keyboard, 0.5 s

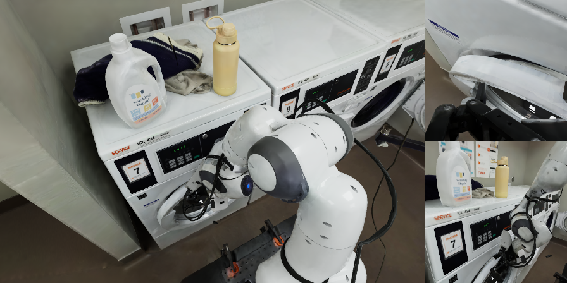R -92 952 467, -60 73 33, 49 0 87, 88. Camera 641, 0 80 60, 100 0 0

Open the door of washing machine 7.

> d4 f16 s4
